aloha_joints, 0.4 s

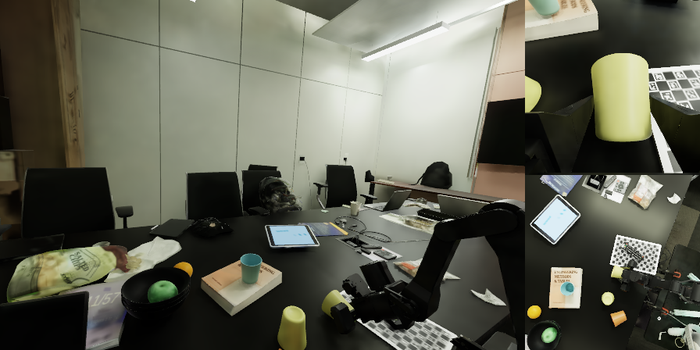R joints 5 107 27 40 0 0, 380 33 39, 76 6 -64, 9 -100 1, 65. Camera -30 534 518, 89 -44 -13, -44 -90 6
[0.087, 1.862, 0.469, 0.693, 0.001, -0.006, 0.75]

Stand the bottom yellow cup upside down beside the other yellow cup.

[0.100, 1.719, 0.520, 0.483, -0.020, 0.538, 0.51]
